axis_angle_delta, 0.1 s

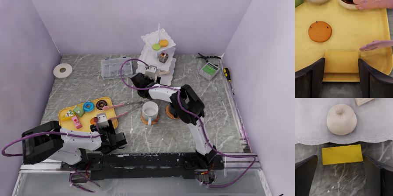R 460 -39 41, 83 -25 -51, -28 -96 1, 81. L 183 218 22, 85 30 -42, 33 -94 -2, 55. Camera -183 4 944, 52 -3 -86, -1 -100 2

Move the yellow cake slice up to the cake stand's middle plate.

right position: 0.1 -0.1 -1.1; rotation: 0.03 0.38 0.92 1.6; gripper: 8.2
left position: 0.0 0.0 0.0; gripper: 4.8
